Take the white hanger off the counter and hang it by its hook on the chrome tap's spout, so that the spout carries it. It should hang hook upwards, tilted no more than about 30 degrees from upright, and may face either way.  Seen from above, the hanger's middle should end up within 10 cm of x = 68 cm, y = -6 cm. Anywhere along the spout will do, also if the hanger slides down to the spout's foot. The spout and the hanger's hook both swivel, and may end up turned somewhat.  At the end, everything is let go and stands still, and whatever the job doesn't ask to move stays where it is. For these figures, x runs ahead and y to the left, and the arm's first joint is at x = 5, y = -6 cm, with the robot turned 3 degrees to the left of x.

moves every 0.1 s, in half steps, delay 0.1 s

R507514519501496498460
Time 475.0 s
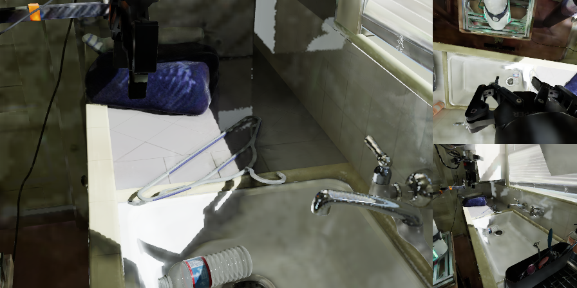C530 R469574408486599501465495594088e371500356

R513528536503492497460
R520546557507488494460
R522560571507484494465
R524566579509482496474
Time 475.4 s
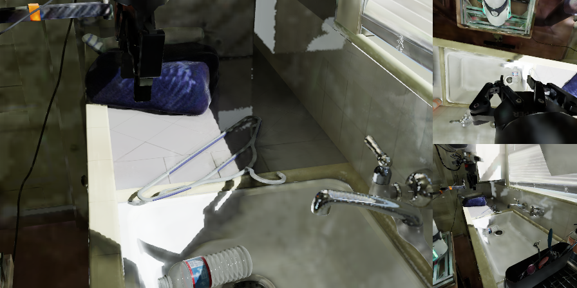C530 R471577413489599501462495592062e373499356

R518550562508486498483
R518550562510486498492
R520550565511486495500
R522556573511484495500
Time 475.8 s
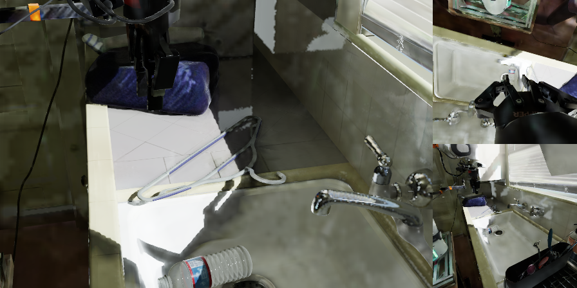C530 R475585422491600503456493589040e379497359

R515546560509486496500
R516548562510486498500
R521550567512484497500
R523556575511482495500
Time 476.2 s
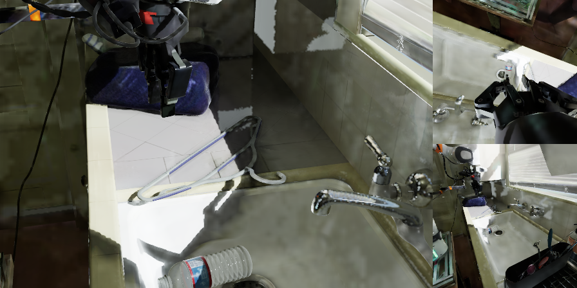C530 R478593432494600506449492585040e387496362

R517546560510486498500
R518548562510486498500
R521550567509486496500
R525552576511484495500
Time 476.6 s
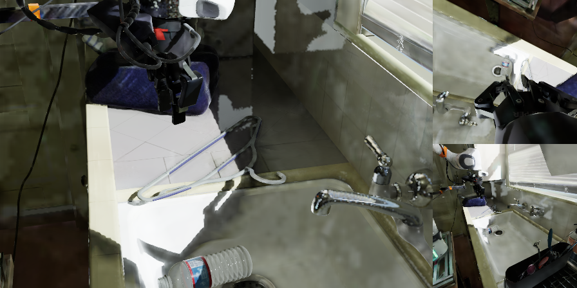C530 R481601441496600509443491581040e394495366

R518542564510486498500
R521544567510486498500
R526544572510486498500
R529550581510484498500
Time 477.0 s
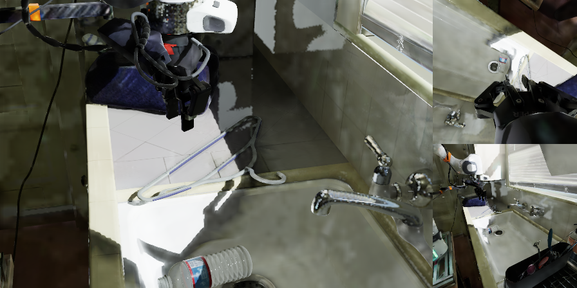C530 R483607448498599511438490578040e400495370

R523540568508486498500
R526544570508486498500
R529548573510486498500
R532552579509484496500
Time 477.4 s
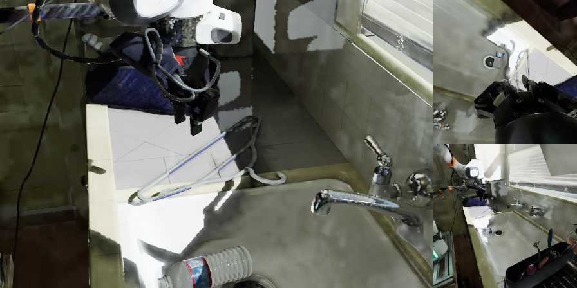C530 R486614457500599514433489573040e409496376

R527544565508486498500
R527546567507486496500
R530548571507486496500
R534554578509484494500
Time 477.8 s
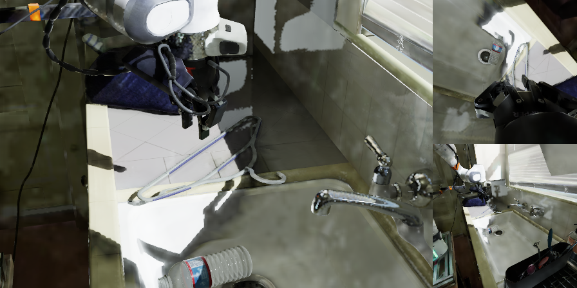C530 R489622466500598518429488569040e417498382

R528544563505486495500
R531548564505486495500
R534552568505486495500
R537556575507484494500
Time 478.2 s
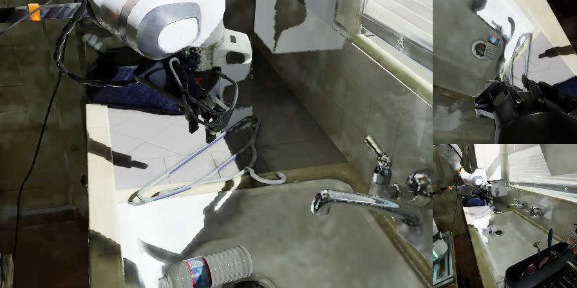C530 R493630476501598522424487564040e426502389

R532546562505486495500
R533550564505486495500
R532548562505488495500
R532546562505488495500
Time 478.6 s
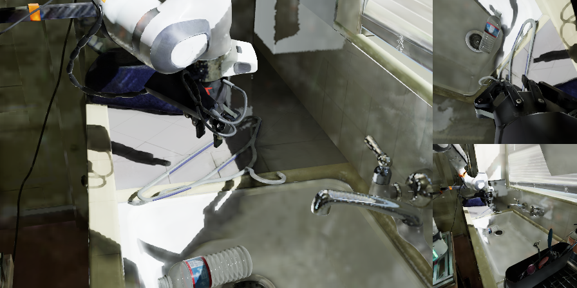C530 R496637485502597524421487560040e434508395

R529542557503490495500
R527536549503490495500
R524530539501492496500
R524524531501494496500
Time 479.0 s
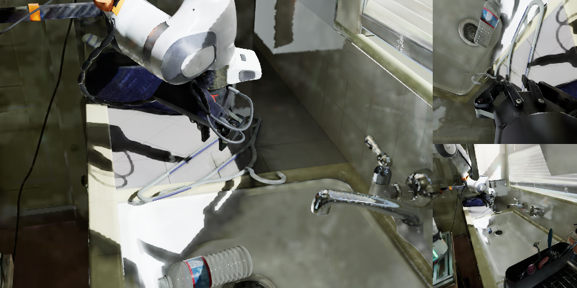C530 R498642491502597526419486557040e439512399

R523518525501494496500
R522516521501496496500
R519514520501496496500
R519514518501496496500
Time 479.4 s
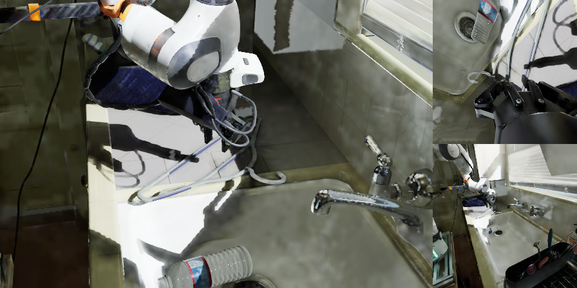C530 R499645495502596526419486556040e441516401

R519514518499496496500
R517512512499496496500
R515508509499496496500
R512504505
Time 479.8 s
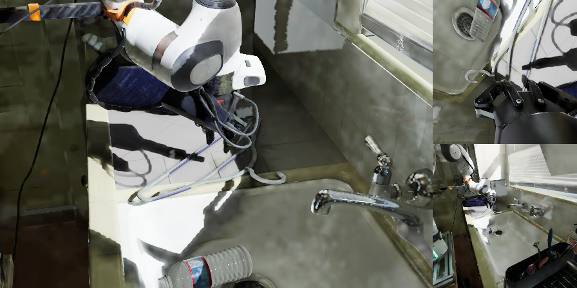C530 R500647496502596527418486556040e442517403

R511502503
R511500503
R509500502
R507502502
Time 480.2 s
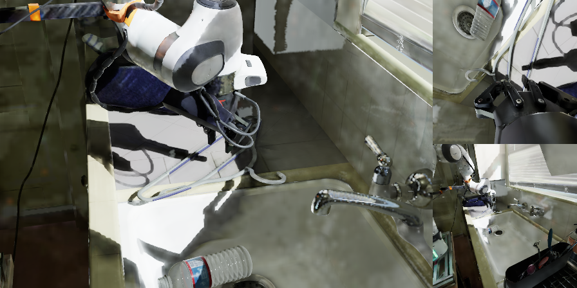C530 R501647497502596526418487555040e443518403

hold
hold
hold
hold
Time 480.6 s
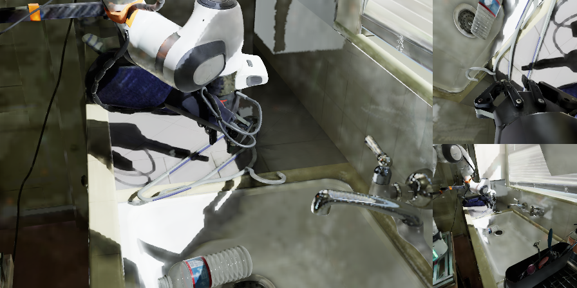C530 R502647497503596526417487555040e443518404

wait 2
R502504500
R504510501
R509514502
R511518503
R511518503500498498500
R512520505
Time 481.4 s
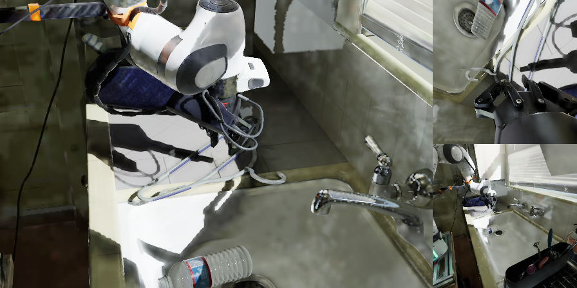C530 R503649497503597526417488555040e444519404

R510518506
R510518508
R510518506
R509518504
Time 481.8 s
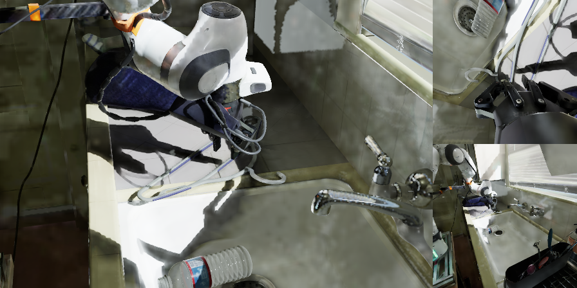C530 R504652497503597526417488554040e446521405

R505520503
R503520503
R503518503
R501516504
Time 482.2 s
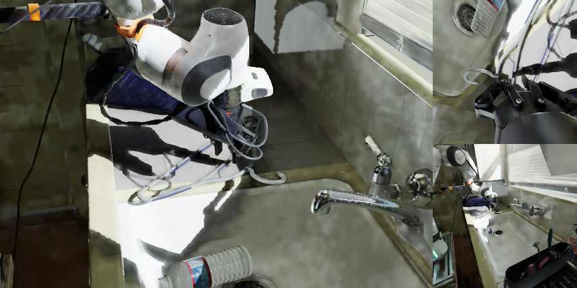C530 R505655497503597526417488554040e447523406

R502518501
R502514501
R502514501
R502516501
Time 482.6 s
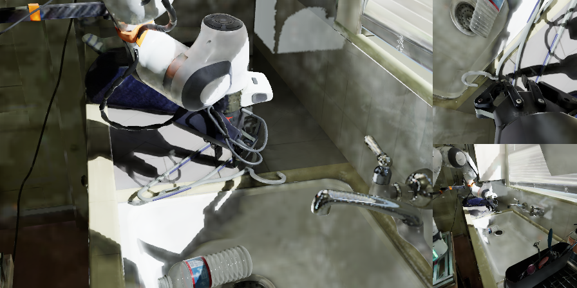C530 R505657498503597526417488554040e447524407

R500512502
R500516502
R500500500
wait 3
R500500500500500500460
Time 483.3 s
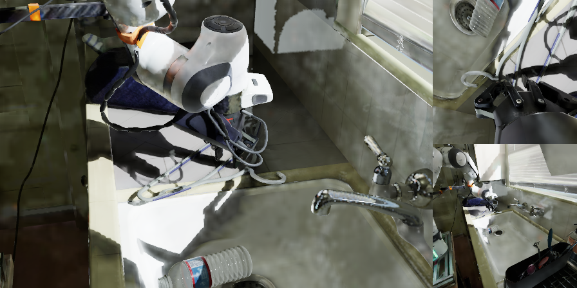C530 R505658498503597526417488554040e448525407

R500500500500500500460
R500500500500500500462
R498502499500500500471
R498500499500500500481
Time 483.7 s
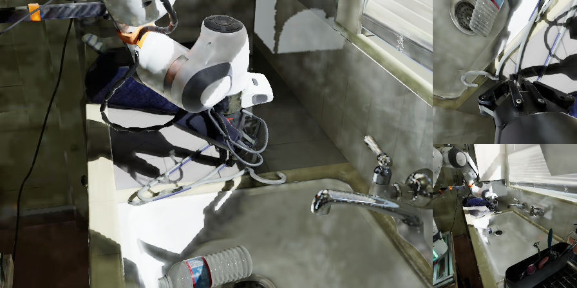C530 R505658498504596526417488554010e448525407

R500500500500500500490
R500500500500500500492
R500500500500500500492
R500500500500500500492
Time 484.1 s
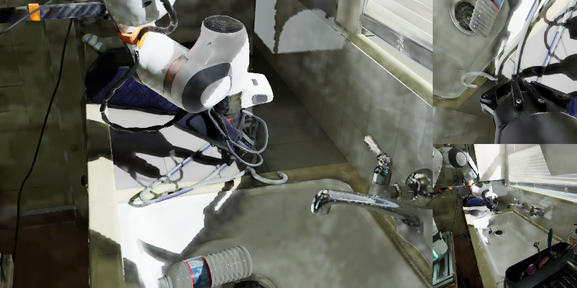C530 R505658498504596526417489554008e447524407

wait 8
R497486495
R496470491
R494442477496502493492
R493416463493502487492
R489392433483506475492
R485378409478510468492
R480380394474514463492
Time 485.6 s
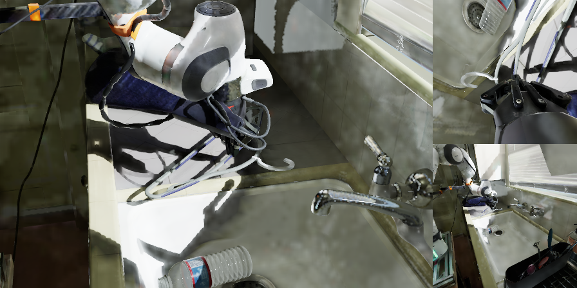C530 R508647494515597521415502553008e440518405

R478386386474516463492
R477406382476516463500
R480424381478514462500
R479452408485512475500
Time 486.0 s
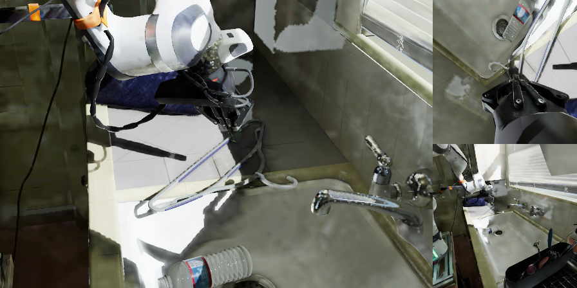C530 R509632481538592507420528554000e428508401

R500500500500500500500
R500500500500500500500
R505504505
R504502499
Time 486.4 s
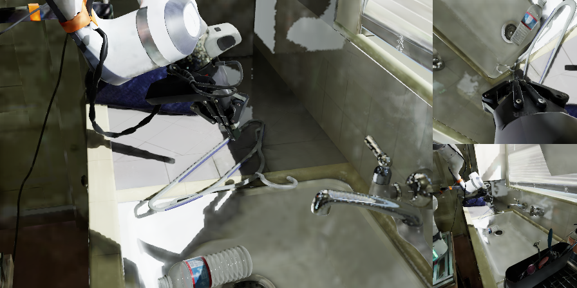C530 R509631477541591505422532553000e424505399

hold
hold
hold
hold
